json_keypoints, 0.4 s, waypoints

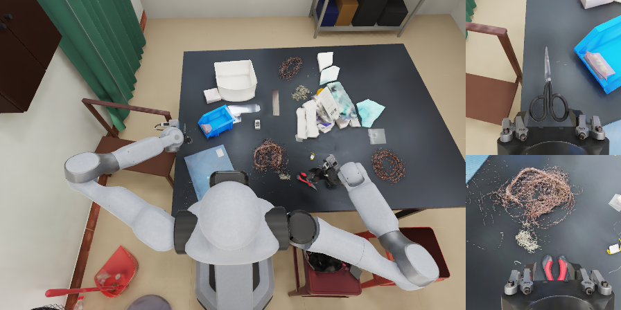R 321 -382 86, 39 32 -86, 64 -77 0, 52. L 545 248 80, 47 1 -88, 1 -100 0, 64. Camera -142 -8 1231, 46 -1 -89, -4 -100 -1
{"right": {"points": [273.9, -420.2, 189.4, 298.0, -354.1, 85.8, 343.6, -409.2, 86.0]}, "left": {"points": [488.6, 247.5, 186.0, 545.2, 206.4, 79.8, 544.3, 290.3, 80.0]}}

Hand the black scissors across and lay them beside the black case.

{"right": {"points": [325.6, -369.2, 225.7, 328.5, -301.1, 120.7, 388.1, -340.8, 121.0]}, "left": {"points": [459.8, 168.9, 228.1, 503.1, 122.4, 124.0, 521.8, 161.5, 123.3]}}
